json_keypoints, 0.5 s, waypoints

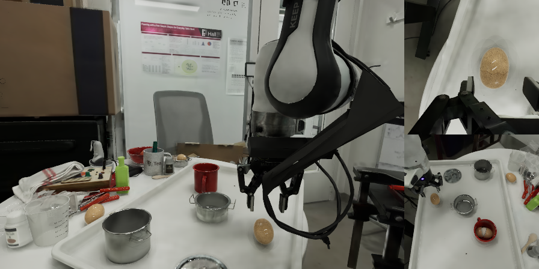R 400 10 85, 1 0 -100, 94 35 0, 62. Camera 350 485 331, 39 -90 -18, -92 -40 1
{"arm": {"points": [399.4, 10.4, 204.5, 361.6, -4.5, 84.4, 438.5, 24.1, 84.7]}}

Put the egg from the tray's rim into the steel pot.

{"arm": {"points": [406.1, 10.3, 160.5, 367.3, -2.7, 40.5, 445.4, 23.5, 40.6]}}
